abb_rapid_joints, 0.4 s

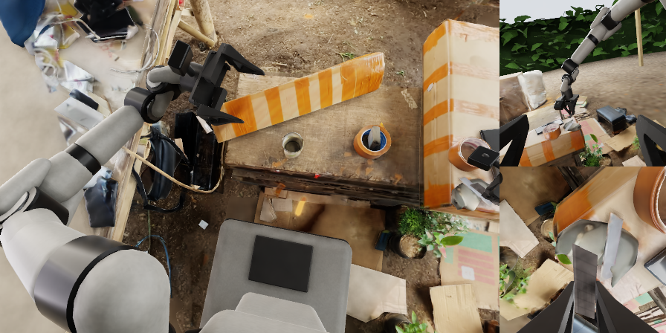R joints -55 73 -74 -87 20 30 -46, 357 -452 220, -1 -1 -100, 82 -57 0, 17. L joints -29 63 -40 -100 75 -31 -91, 391 119 485, -28 -94 20, -95 25 -19, 89. Camera 162 28 919, 23 14 -96, 19 -98 -10
T_ROB_R: MoveAbsJ [-54.5,73.4,-74.4,-86.5,20.0,30.4,-45.7], vmax, fine, tool0;
T_ROB_R: g_MoveTo 16.9;
T_ROB_L: MoveAbsJ [-29.0,63.1,-40.0,-99.7,74.5,-30.9,-91.0], vmax, fine, tool0;
T_ROB_L: g_MoveTo 89.3;

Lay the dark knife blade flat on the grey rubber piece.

T_ROB_R: MoveAbsJ [-49.3,70.8,-72.2,-81.2,20.6,28.2,-43.0], vmax, fine, tool0;
T_ROB_R: g_MoveTo 12.7;
T_ROB_L: g_MoveTo 90.0;
